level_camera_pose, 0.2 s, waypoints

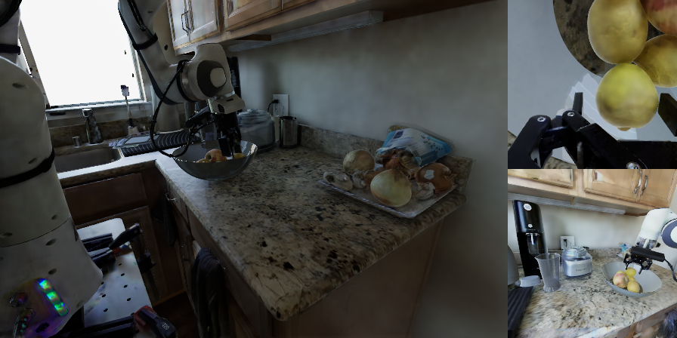R -72 265 779, 14 98 10, 21 -13 97, 74. Camera 342, -2 36 93, 100 4 0
R482566445514598510521487597074

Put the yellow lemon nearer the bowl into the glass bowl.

R482565445514599510521487597076
